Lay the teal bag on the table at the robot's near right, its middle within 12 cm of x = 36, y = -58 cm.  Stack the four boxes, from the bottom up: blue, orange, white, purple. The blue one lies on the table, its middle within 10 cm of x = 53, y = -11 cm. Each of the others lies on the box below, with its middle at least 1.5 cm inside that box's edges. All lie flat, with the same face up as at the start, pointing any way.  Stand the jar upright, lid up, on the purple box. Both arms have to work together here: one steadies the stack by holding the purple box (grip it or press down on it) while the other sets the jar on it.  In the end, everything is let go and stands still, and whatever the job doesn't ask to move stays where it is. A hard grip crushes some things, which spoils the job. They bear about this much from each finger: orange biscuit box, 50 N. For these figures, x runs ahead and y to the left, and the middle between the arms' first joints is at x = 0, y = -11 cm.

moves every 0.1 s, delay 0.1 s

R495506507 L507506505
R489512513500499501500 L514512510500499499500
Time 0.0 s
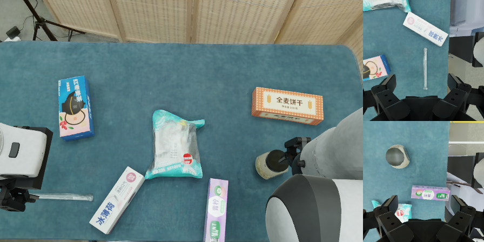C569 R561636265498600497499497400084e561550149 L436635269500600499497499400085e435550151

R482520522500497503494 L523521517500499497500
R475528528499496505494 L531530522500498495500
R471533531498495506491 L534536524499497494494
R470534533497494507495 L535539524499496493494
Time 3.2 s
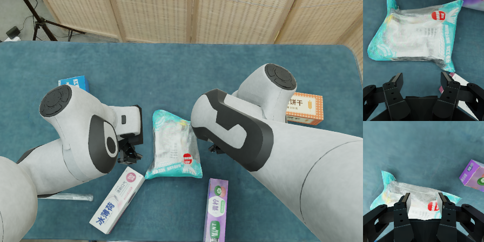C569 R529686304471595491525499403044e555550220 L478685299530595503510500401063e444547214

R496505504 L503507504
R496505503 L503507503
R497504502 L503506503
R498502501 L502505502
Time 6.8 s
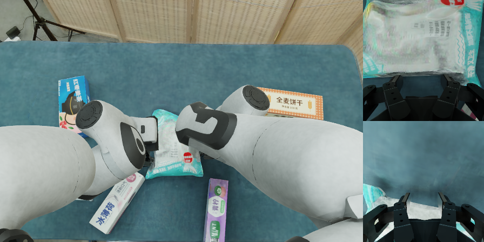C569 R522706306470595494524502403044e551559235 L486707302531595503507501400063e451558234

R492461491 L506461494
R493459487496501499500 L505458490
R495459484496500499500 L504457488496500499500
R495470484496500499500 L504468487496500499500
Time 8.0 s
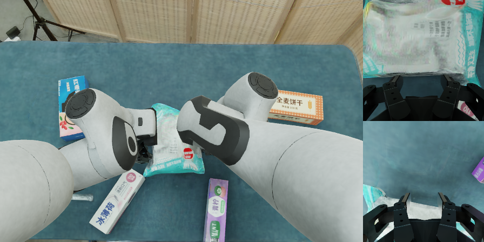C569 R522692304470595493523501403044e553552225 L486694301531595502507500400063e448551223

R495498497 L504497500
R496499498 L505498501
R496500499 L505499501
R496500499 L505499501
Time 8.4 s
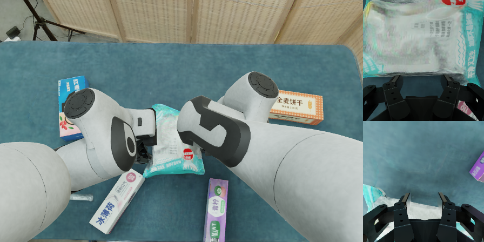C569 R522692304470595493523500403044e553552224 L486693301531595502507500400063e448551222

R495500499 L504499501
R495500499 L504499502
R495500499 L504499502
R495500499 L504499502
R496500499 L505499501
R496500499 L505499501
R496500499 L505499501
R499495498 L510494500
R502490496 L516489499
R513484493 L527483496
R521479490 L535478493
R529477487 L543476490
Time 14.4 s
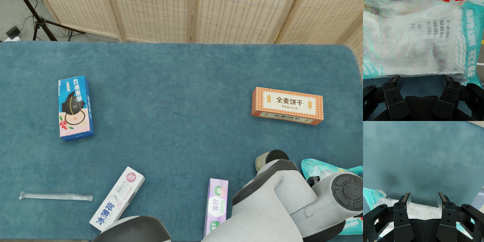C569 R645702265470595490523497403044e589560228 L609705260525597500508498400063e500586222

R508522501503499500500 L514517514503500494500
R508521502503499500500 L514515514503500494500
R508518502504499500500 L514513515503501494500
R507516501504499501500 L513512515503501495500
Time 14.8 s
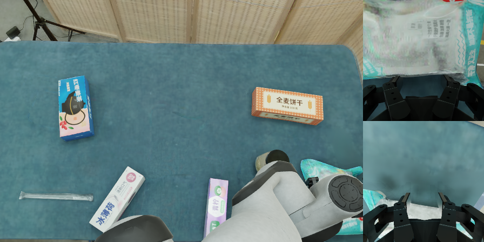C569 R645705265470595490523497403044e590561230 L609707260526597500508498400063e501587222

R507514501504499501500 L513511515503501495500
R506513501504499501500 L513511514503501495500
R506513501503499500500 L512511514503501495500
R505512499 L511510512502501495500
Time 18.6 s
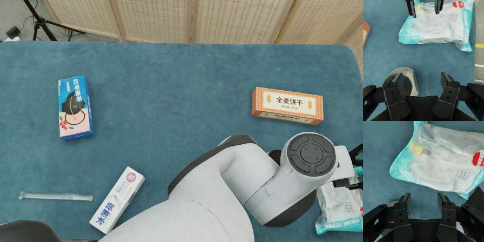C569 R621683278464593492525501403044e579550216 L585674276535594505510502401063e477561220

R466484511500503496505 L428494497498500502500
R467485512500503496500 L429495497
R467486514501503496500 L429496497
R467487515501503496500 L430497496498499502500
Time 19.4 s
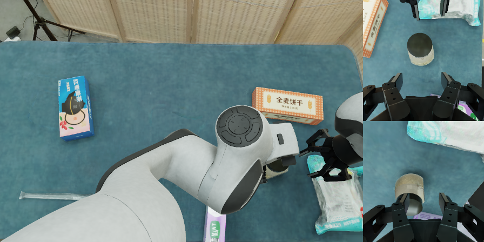C569 R593680286464593488527498404049e571546211 L558670286536593506512501401065e463552217

R465489519502505498506 L432501494
R465489520503505498505 L433501493499500502500
R465490520503505498500 L433502492498499502500
R465490520503505498500 L433503492
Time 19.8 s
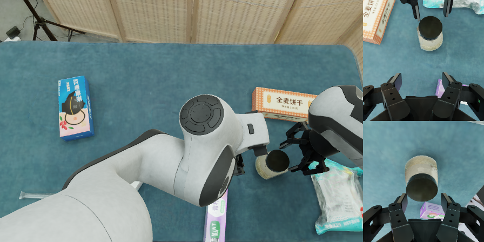C569 R580679290463592488527498404055e568546211 L545669291537593507513502401067e458549214

R465490520502504498500 L433503492497500501500
R465490521502504498500 L433504492497500501500
R465490522502505498500 L434504490496500501500
R465490524503505498505 L434504489496500501505
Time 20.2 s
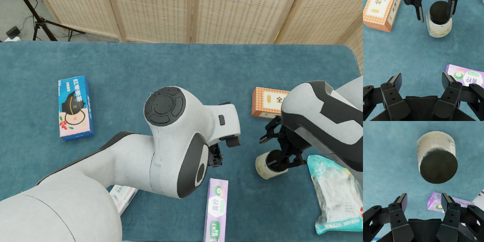C569 R566678294463592488527498404055e566546211 L531669296537592509514504401067e453548212

R465491525503505498505 L436504488495500501505
R465491527503505498500 L437504487495500501500
R465492528502505499500 L438504487495500500500
R465493529502504499500 L439504486495500500500
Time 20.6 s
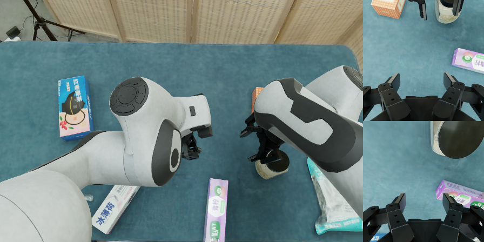C569 R552677297463592488527499404060e563546212 L517669302537592510516505401072e450546211

R465495531502504499500 L440505486495500500500
R464496532502504499505 L442505485495501499500
R463497532502505499505 L443505485495501499500
R463497533502505499505 L445505484495500498500
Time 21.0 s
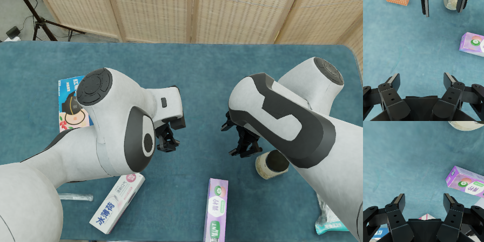C569 R539677301462592488527499404064e560547214 L502669306536592511517505402072e447546210

R463497533502505499500 L446505484495500498500
R463497533502504499500 L447506484495500498500
R463497534502504499500 L448506484495500498500
R462497534502505499500 L449506484494500497505
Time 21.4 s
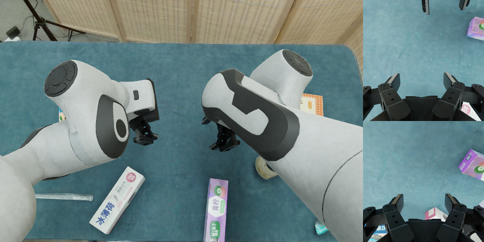C569 R525677305461591488527499404067e557549218 L488670311536592512518506402072e444546211

R461498535502505499500 L451506485494500497505
R461498535502505500500 L452506486495501496500
R461498535502505500500 L455506488495501496500
R461498536502505500506 L456506490495501495500
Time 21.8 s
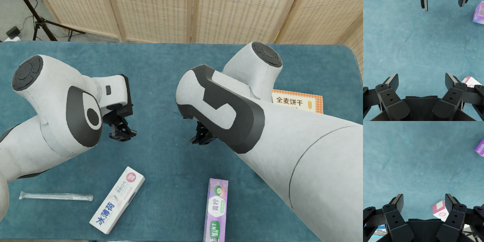C569 R512677310461591488527499404067e554551222 L473671314536593512519505402077e441546212

R461498536502504500506 L458508492495500495500
R460498536502504500505 L458509494495500495500
R459499537502504500500 L459511494495500495500
R459499537502505499500 L460512495495500495500
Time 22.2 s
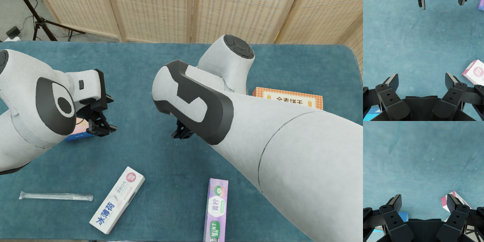C569 R498678314460591487527498404073e550554228 L459671317536592513520506402077e438546214

R460499537502505499500 L461512495495501495500
R460500538502504499500 L461512496495501495500
R461500538502504499500 L462512496495501494500
R461501538503504499505 L462512496495501494505
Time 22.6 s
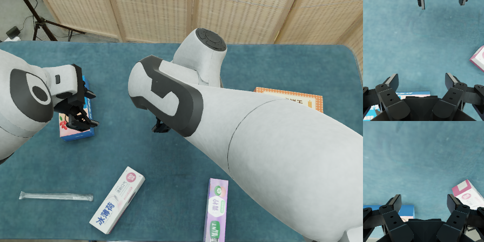C569 R484678319458590487526498403074e546559233 L446673322536592513521506402077e436548218

R461501538503504498505 L462513497495500494505
R461501538503503498505 L463513497495500494505
R461501539503503498500 L463513497495500494500
R461502539503503498500 L464513498496501494500
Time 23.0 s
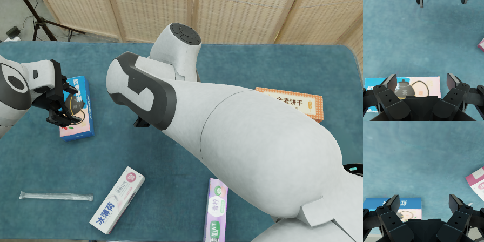C569 R471680323457589487526498403080e541564238 L432675326537592513522505403083e433550223

R461502539503503498500 L464513498496501494500
R461503538502503497500 L464513498496501493500
R460503538502503497500 L464514499496501493500
R460504537502503498500 L465515499496500493500
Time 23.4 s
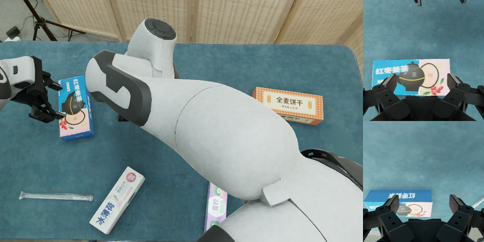C569 R457681328456589488525499403081e535572243 L419678330537592513523504403083e429554229

R462504536502502498500 L468515499496500493500
R474502532501502497500 L479512496497501494500
R479502531501502497500 L484511495497501494500
R483501530502503497500 L488510493497501494500
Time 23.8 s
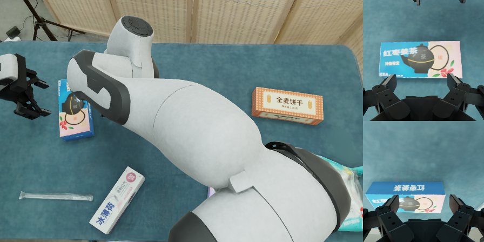C569 R445684332455589487525499403081e529580247 L408681333537592513524504403083e425558235

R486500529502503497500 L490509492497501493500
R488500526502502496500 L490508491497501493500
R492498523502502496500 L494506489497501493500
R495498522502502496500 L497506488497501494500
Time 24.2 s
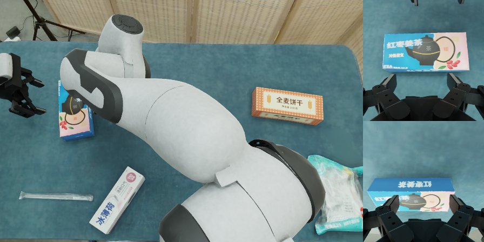C569 R439686335455588487525499403081e527586250 L403684335538592512524503403083e423561239

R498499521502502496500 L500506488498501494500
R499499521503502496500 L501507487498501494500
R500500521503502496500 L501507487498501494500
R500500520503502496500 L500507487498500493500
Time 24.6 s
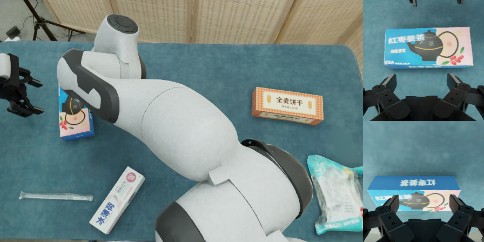C569 R436688336455588487525498403081e525590251 L400686336537592512523503403083e422563240

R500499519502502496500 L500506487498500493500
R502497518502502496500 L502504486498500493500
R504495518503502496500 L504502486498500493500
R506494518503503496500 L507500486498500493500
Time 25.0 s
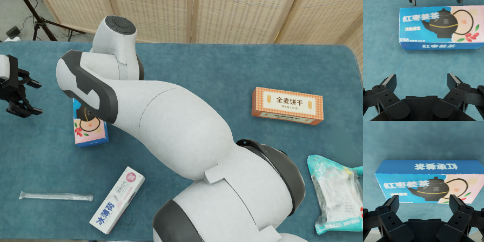C569 R435690337454588487525498403081e524593251 L398688337537592512523503403083e422564242

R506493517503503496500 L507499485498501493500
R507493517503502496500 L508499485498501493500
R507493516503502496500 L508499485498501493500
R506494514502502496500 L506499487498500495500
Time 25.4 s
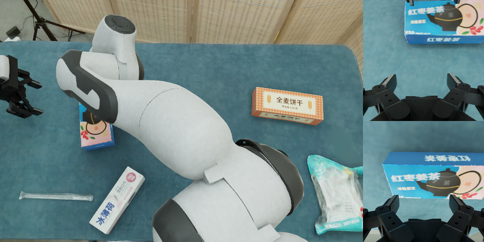C569 R435689338455588488524499403081e524593252 L399688336539591511523502403083e421564242

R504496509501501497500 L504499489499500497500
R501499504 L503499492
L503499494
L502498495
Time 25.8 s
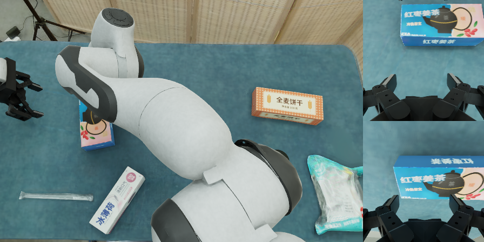C569 R436688342457590490523500403081e523594252 L400688334543590510523500403083e421564242

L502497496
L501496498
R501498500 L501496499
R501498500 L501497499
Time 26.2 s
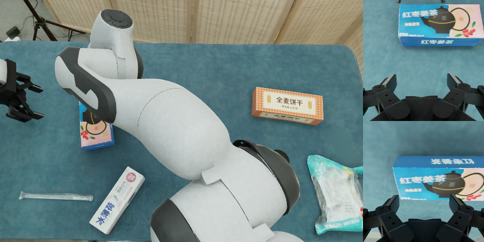C569 R436688341458590490523500403081e523595252 L400688333543590510523500403083e421564241

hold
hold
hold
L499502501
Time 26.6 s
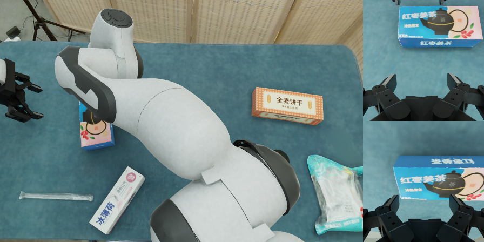C569 R436688342458590490523500403081e523595252 L400687333543590510523500403083e421563240

L499502502
L499502502
L499502502
L499502502
L498502502
L498502502
L498502502
R508499496 L505502499
R515500493 L513502497
R524501489 L524503493
R529501486501501501500 L532502490
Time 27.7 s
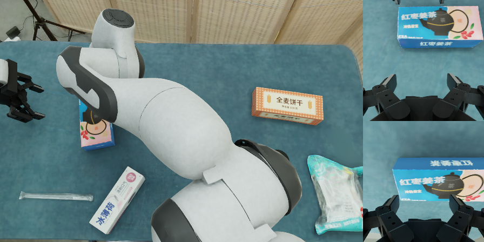C569 R438689341458590489523499403081e524593252 L402688333543590510522500402083e422563240

R532502484 L538501488
R531503482 L540500486500499499500
R529505480502500503500 L537502486
R527508480502500503500 L534506486
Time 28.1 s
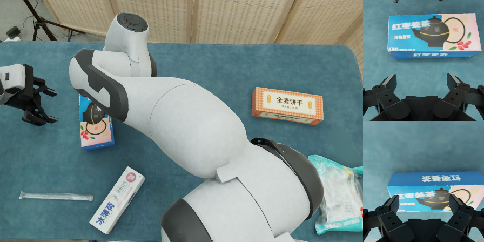C569 R447690339460591489522498402081e528587251 L412691330542590509520500402083e425562240

R517518484502500503500 L523516490
R509528488502500503500 L513526493
R501535492502500503500 L506533496
R497540496502500504500 L502539499
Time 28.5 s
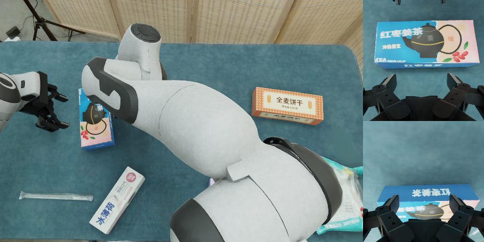C569 R454695335460591489522497402081e530584250 L419695327542590509521500402083e427561240

R495537500502500504500 L501538501
R494534503503500504500 L501534502
R490524504503501504500 L504524506
R485516505503501505500 L507516509
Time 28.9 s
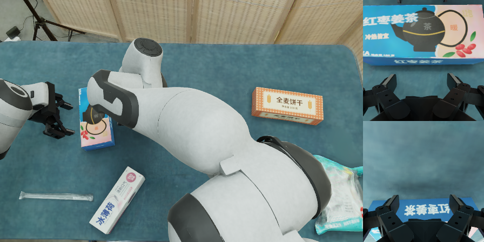C569 R455705333461591488522497403081e529588252 L419706325542591508522499402083e426565244

R480508504503501505500 L512508512
R476504504503500504500 L516503513
R474502504503501504500 L518501513
R473502504503501503500 L518500513
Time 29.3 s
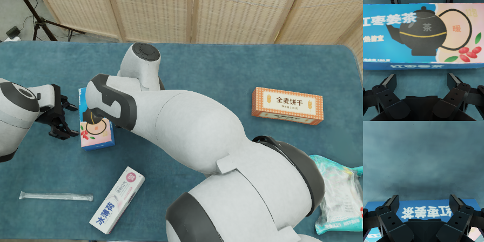C569 R452707332460591488523497403081e529589252 L422708326542590509521499402083e427567245

R478504504502502503500 L513500511
R483505505502502503500 L509500510
R486501505502502503500 L509496509
R486496505502502503500 L509491509
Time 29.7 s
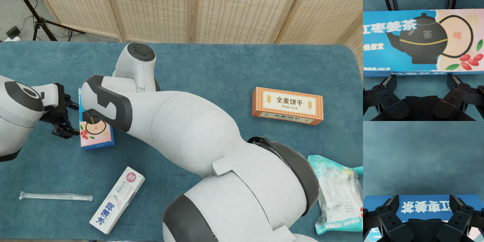C569 R449707332460591488523498403081e527590252 L424708327542590509520500402083e427567245

R486489504502502503500 L509484508
R487482502502502503500 L509478506
R488472499501502502500 L510467503
R489463495 L510458499
R491461493 L510455496
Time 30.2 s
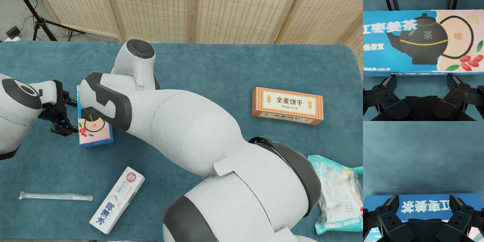C569 R448703333459591490522500403081e528589251 L423704329541590511521502402083e427565244

R494462490 L511455492497500498500
R496474489 L512466491497500497500
R496485489 L513477491497500497500
R496494490 L513487491496500497500
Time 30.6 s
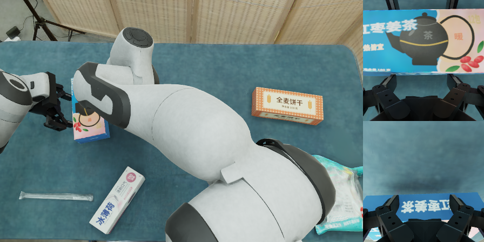C569 R447693334458590491522500402081e529584249 L423695329541591512522504402083e428561239

R496499490 L512492492496500497500
R496500491 L512492493496500497500
R495499493 L512492494496500497500
R494497494 L510492496497500498500
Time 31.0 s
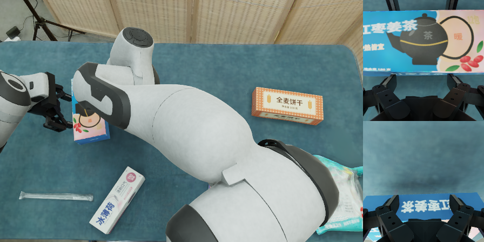C569 R448693333458590490522499402081e529583249 L423694328541590511522502402083e428560238

R493496496 L509492498
R493496497 L508494499
R492497497 L508497499
R492498497 L507500500
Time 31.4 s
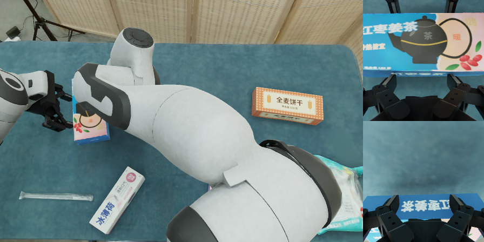C569 R449692332459591490522499402081e529582248 L424692327542590510522500402083e428559237

R492499498 L507501500
R492499498 L507501500
R491499499 L507501501
R491499499 L507501501
R491499499 L507501501
R491499499 L507501501
R491499499 L507501501
R491498499 L506501501
R491498499 L506501501
R497499498 L515501500
R503499496 L523502500
R515500495 L535502498
R524500494 L544503497
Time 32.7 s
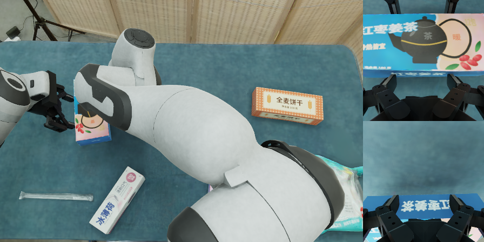C569 R451693331460591489521498402081e530581248 L426692327542590509521499402083e429559237

R531500494501500503500 L551504496
R535500494502499504500 L555505496
R535499494503499505500 L556506496
R535499493503499505500 L555506496
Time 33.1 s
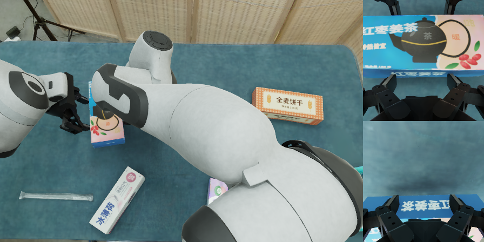C569 R463695330461591488521496402081e535577247 L438693325543590507521498402083e433558236

R533499493503499505500 L553507495
R532499493503499504500 L552507495
R531499493503499504500 L551507496
R531500493503499505500 L551508496
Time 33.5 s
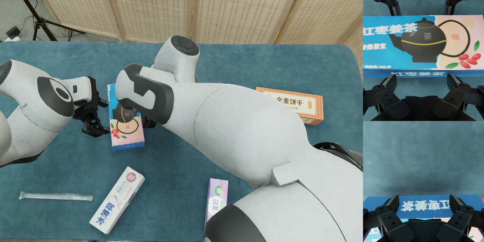C569 R478696328461591488521496402081e541572246 L453694323543590507520498402083e437557235

R531500494503499505500 L551509496
R531501494503499505500 L551509497503498500500
R531502495503499504500 L550511497
R530503495503500504500 L550512498
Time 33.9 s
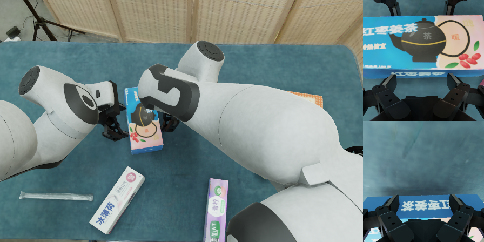C569 R492698326460591488521496402081e546569245 L467695321543590507520498402083e441557235

R528505496504500504500 L547515499
R524506497504500504500 L543518500
R516505498504499504500 L536519502
R508508500503499504500 L527523503
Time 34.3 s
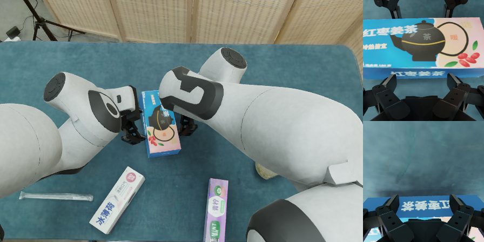C569 R504701323460591488521496402081e551567244 L480697318543590508520499402083e445558235

R501509502503499504500 L520525505
R496510504503499503500 L515526507
R493510506503499503500 L512525509
R491509507504499504500 L511522511
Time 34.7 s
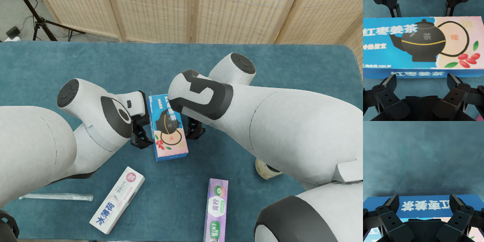C569 R509703321460591488521496402081e552567244 L484700316543590507521498402083e447559237

R491510508503500504500 L509520512
R492511509503500504500 L508519513
R492512509503500504500 L506520513503500499500
R491513509503500504500 L505520514503500499500
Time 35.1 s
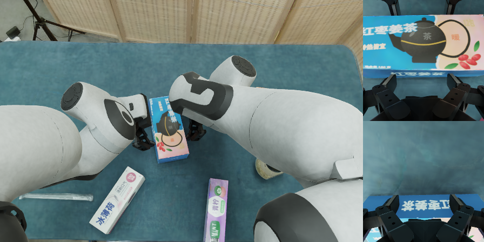C569 R509705321460591488521497402081e553568245 L485703316542590507522497402083e447561238

R491511510503500504500 L504518514503500500500
R491509510503500503500 L504515514504500500500
R491508510503499503500 L505513514504500500500
R491507510503499503500 L505511514504500499500
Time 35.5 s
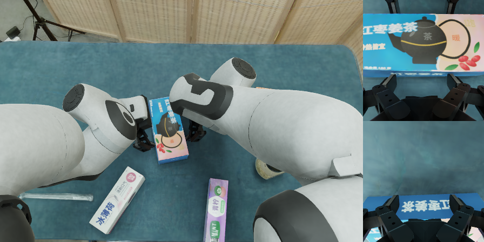C569 R509706321460591488521497402081e553569245 L485706316542590506522497402083e447562240

R491507510503499503500 L505511514504500499500
R491507510503499503500 L505510514504500499500
R491506508502500503500 L504509513
R491506508502500503500 L504507512
